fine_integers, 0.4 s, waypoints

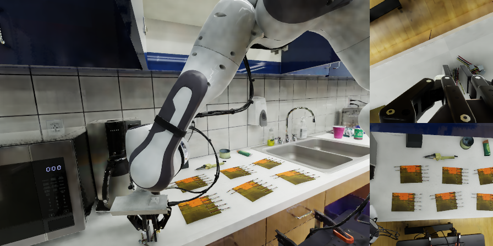R 378 432 23, -2 -2 -100, 42 91 -3, 18. Camera -46 487 424, 91 -39 -13, -40 -91 -5
37810,43228,2256,-6708,-30496,340,1766

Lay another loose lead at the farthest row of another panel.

37750,43734,1036,-7015,-30562,-34,1731
